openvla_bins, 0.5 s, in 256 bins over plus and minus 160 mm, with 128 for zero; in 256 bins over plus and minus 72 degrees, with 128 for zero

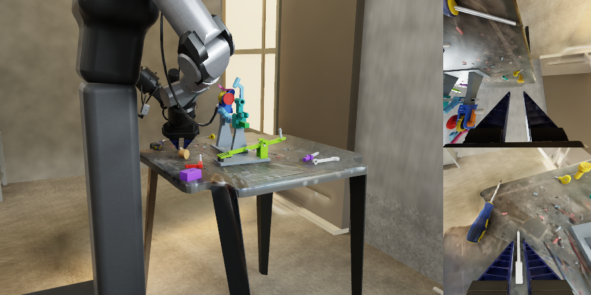R -145 -2 1442, -12 55 83, 99 -4 17, 21. L -155 -133 1597, 67 68 28, -21 -19 96, 29. Camera 325, 0 -98 -22

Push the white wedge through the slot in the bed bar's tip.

128 128 128 128 128 128 0 128 128 128 128 128 128 72
